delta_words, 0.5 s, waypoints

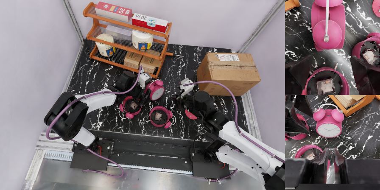R 168 708 350, -53 39 75, 81 -1 58, 9. L 25 794 406, 73 58 35, 55 -20 -81, 85. Camera 882, 1 89 45, 100 -1 0

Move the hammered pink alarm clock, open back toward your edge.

R left 27 up 26 away 27 tipaway 11 cw 1 tipleft 8 close 9 L up 6 away 1 tipaway 1 ccw 1 open 1
